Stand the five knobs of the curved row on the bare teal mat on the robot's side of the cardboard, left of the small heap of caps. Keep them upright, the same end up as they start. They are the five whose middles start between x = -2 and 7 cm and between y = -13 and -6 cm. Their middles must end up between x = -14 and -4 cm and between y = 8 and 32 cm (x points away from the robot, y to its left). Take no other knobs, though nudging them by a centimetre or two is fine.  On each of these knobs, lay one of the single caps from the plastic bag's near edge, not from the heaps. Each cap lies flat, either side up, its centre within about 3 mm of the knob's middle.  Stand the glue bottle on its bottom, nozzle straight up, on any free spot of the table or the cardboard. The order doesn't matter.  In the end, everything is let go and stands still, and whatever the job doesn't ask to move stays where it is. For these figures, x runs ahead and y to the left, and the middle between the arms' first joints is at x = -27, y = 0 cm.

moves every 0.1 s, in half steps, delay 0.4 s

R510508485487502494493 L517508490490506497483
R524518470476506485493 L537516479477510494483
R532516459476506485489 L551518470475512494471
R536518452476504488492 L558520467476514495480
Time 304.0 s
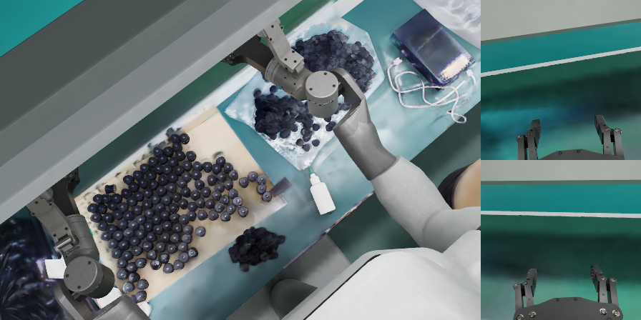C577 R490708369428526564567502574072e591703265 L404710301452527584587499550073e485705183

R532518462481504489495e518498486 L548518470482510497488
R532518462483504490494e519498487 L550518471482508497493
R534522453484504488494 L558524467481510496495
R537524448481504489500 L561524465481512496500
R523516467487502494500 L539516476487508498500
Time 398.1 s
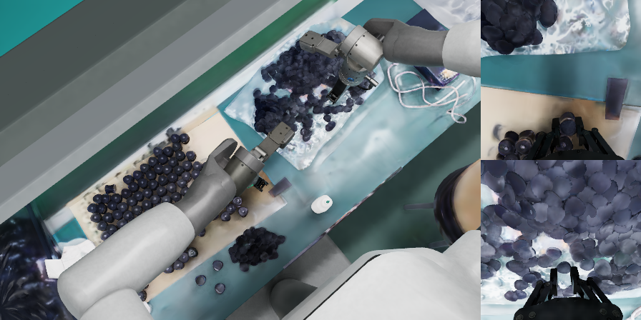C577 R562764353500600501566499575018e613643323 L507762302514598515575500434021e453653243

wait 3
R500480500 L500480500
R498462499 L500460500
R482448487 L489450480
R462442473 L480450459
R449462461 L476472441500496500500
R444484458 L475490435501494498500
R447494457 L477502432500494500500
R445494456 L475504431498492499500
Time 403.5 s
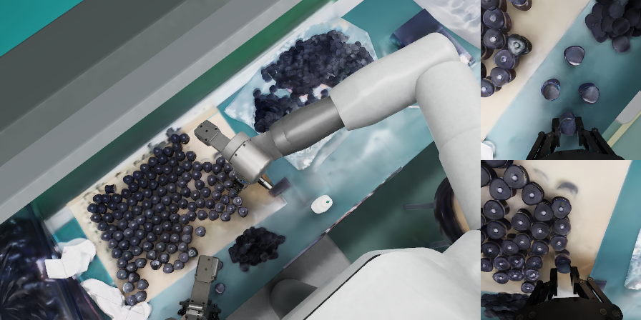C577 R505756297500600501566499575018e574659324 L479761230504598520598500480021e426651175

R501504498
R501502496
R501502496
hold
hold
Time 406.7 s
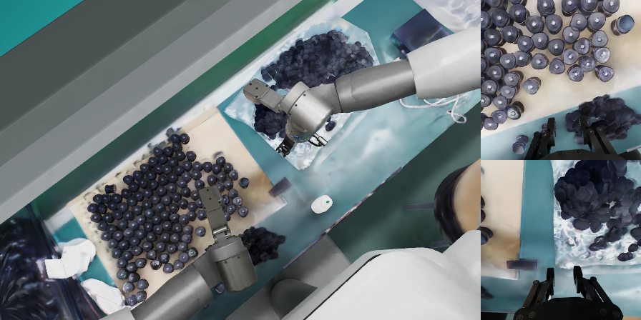C577 R531745317501600500566499575026e603646326 L492752267492598519592500538032e435666209

L523496558501476498500e534494559
L520494565502474501500
L522494559500476500500
L520500548500478500500
L512504538502480501500
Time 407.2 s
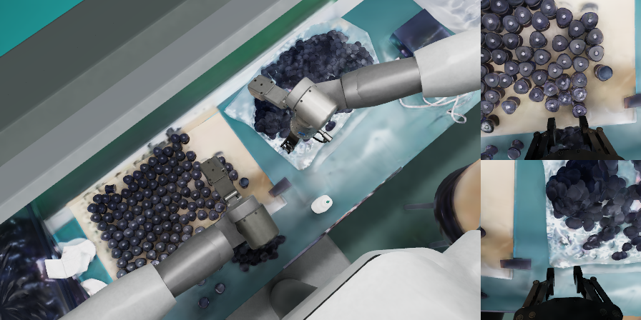C577 R532745318501600501566499575026e605646325 L497751281488598517582500558032e443667224

L511506530500482500500
L509506521498486499500
L507504517500490500500
Re496490502 L505506513500490500500
Re496490502 L506508509500492500500
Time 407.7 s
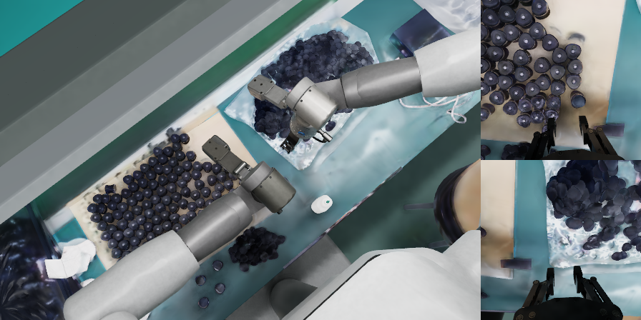C577 R532745318500600501566499575026e605645325 L501751293485598514568500573032e451667234

L506510509500492500500
L507510510498492499500
L506510509498492499500
L505504506
L504500501
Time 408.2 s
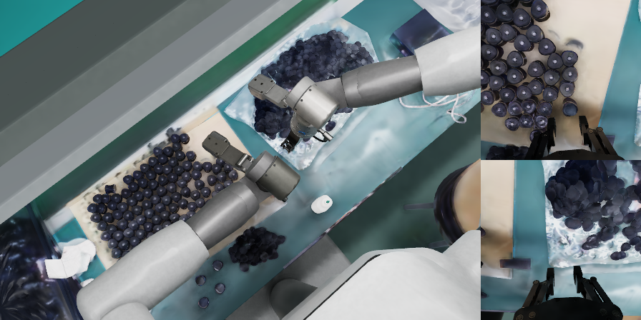C577 R532744319501600501566499575026e605644326 L502753296483598513562500578032e455668237

L504498501
hold
hold
hold
hold
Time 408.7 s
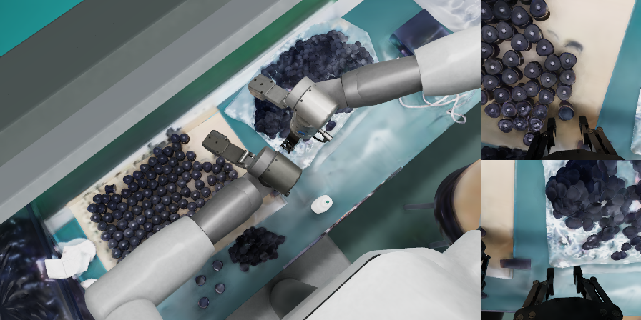C577 R532745318500600501566499575026e605644326 L503754297483598512559501580032e457669238

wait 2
L499512502
L496522502
L494522501
L494520501e508526486
L496518502e509528484
L500518497
L494512501
L495512504
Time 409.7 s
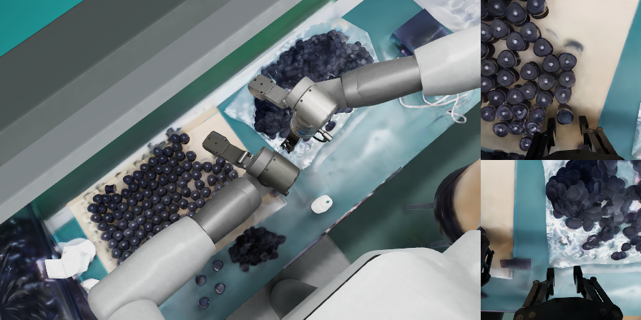C577 R532745318500600501566499575026e604644326 L502758299483598513560500580032e458671237

L496512502
L497508500502500501483
L497504500502502501483e500510493
L498502499500502500488
L500502497500500500495
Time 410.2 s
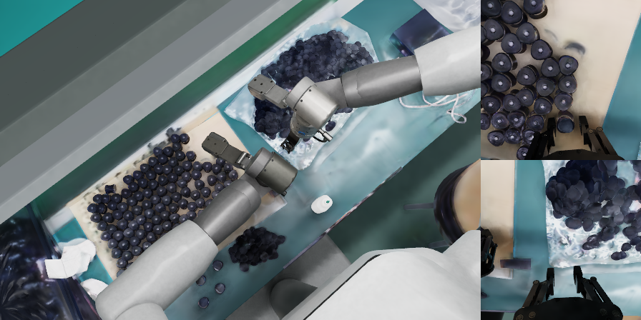C577 R532745318500600501566499575026e604644326 L502761298484598512559500581032e460674236

L497502498500500500495
L497502498500500500495
L497500498500500500505
L498500499
hold
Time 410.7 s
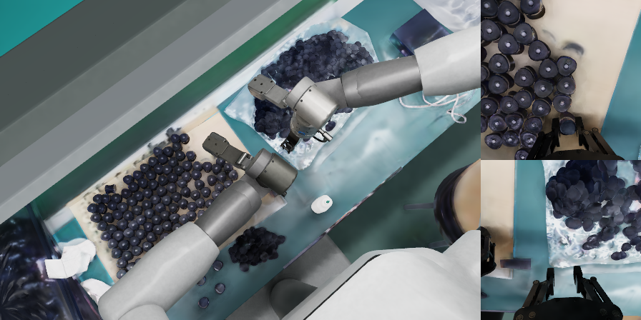C577 R532745318500600501566499575026e604644326 L502761299483598513559500580021e460676235

hold
L500480500
L500458500
L488448482
L470448459502504501500
L462472443500510503500
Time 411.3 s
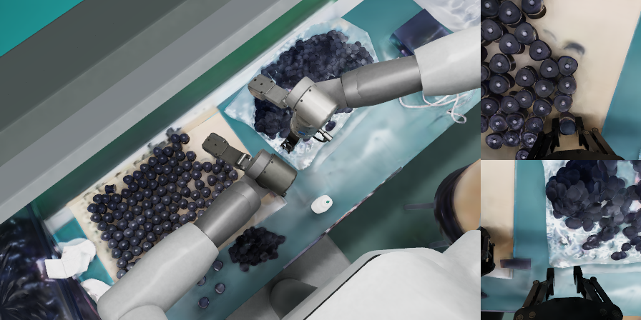C577 R532745318500600501566499575026e604644326 L502761298483598512559500580021e458674234

L463490442502516501500
L466500437500516500500
L477500459500510500500
L479500461502514501500
L473498449502520501500
